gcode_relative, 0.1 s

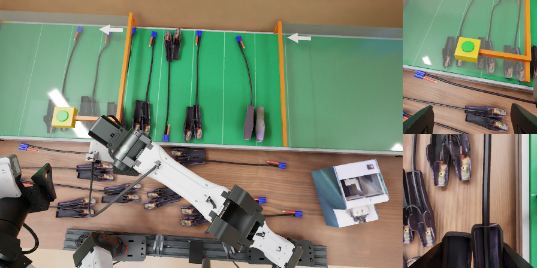R 252 211 110, 0 34 -94, 100 -4 -1, 46. L 194 365 283, 75 16 -64, 19 -98 -1, 64. Camera 145 3 858, 25 -1 -97, 3 -100 2

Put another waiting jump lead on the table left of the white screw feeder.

T1 G91 G1 X2.0 Y1.9 Z-12.6 A-0.5 B-0.1 C0.0 S29.8
T2 G91 G1 X0.0 Y0.0 Z0.0 A0.0 B0.0 C0.0 S64.7
